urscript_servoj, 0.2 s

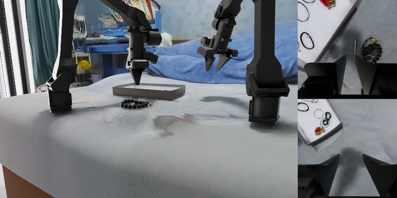R joints -51 98 79 -54 -10 -28, 362 -199 127, 25 23 -94, 67 -74 0, 59. L joints 5 98 70 -62 0 22, 216 104 80, 0 1 -100, -91 -41 0, 21. Camera -605 -127 172, 96 21 -19, 22 -98 -1
servoj([-0.8890, 1.7114, 1.3869, -0.9465, -0.1664, -0.4886]) # right
rq_move(80) # right
servoj([0.0840, 1.7070, 1.2191, -1.0875, -0.0023, 0.3849]) # left
rq_move(194) # left

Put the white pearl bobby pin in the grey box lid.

rq_move(79) # right
servoj([0.0095, 1.6579, 1.1629, -1.0814, -0.0021, 0.3359]) # left
rq_move(190) # left
